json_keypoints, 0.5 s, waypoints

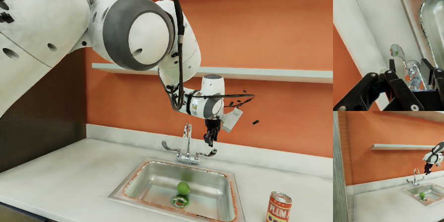R 727 -373 158, 45 -9 -89, -82 36 -45, 39. Camera -72 -363 427, 95 28 -17, 29 -95 6
{"arm": {"points": [672.5, -362.1, 264.4, 751.0, -383.4, 171.3, 702.6, -362.4, 144.5]}}

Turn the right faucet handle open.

{"arm": {"points": [689.4, -372.2, 256.5, 770.5, -390.1, 164.8, 719.5, -374.7, 136.5]}}
